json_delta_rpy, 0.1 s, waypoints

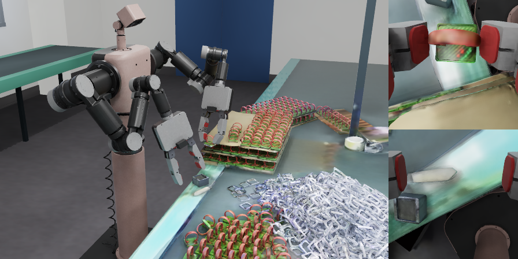R 389 -180 115, 30 13 -94, -54 -79 -28, 106. L 382 106 153, -3 -42 -91, -94 32 -12, 46. Camera 949 -1678 898, -32 88 -34, 94 34 0

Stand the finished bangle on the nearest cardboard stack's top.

{"right": {"position": {"x": 0.3, "y": 2.6, "z": 1.3}, "rotation": {"roll": 0.4, "pitch": -0.1, "yaw": 0.2}}, "left": {"position": {"x": -5.1, "y": 83.1, "z": 6.5}, "rotation": {"roll": -0.1, "pitch": -0.5, "yaw": 0.7}, "grip": 0.43}}
